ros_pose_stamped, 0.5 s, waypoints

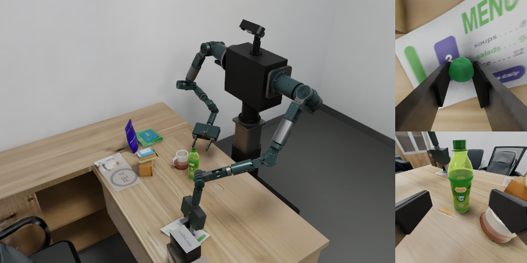R 326 -50 152, 77 54 -34, 57 -82 -1, 79. L 659 339 25, 21 -1 -98, -8 -100 -1, 29. Camera 1261 1296 1383, -46 -68 -56, -83 56 0
right_pose: {position: {x: 0.3258, y: -0.0499, z: 0.1521}, orientation: {x: -0.784, y: -0.239, z: -0.546, w: 0.176}}
right_gripper: {position: 0.0794}
left_pose: {position: {x: 0.6587, y: 0.3390, z: 0.0250}, orientation: {x: -0.994, y: 0.041, z: -0.104, w: 0.001}}
left_gripper: {position: 0.0287}

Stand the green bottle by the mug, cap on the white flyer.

right_pose: {position: {x: 0.3273, y: -0.0502, z: 0.1514}, orientation: {x: -0.784, y: -0.242, z: -0.546, w: 0.170}}
right_gripper: {position: 0.0797}
left_pose: {position: {x: 0.6587, y: 0.3390, z: 0.0230}, orientation: {x: -0.994, y: 0.040, z: -0.102, w: 0.008}}
left_gripper: {position: 0.0562}
